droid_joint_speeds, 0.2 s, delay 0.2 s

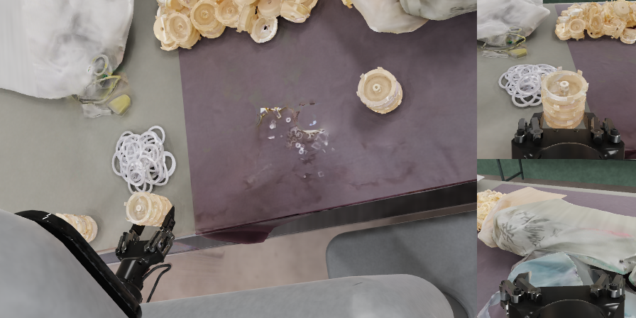R joints -132 53 109 122 50 -34 -52, 293 -454 224, 75 29 -59, 35 -94 -2, 88. L joints 147 -46 -63 -128 -50 -3 -2, 267 387 26, 82 -8 -57, -10 -100 0, 58. Camera 79 -221 848, 26 44 -86, -12 -87 -48

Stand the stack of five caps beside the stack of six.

[0.00, 0.00, 0.00, 0.00, 0.00, 0.00, 0.00, 0.00, -0.05, -0.04, 0.00, 0.06, -0.08, -0.01, -0.05, 0.39]
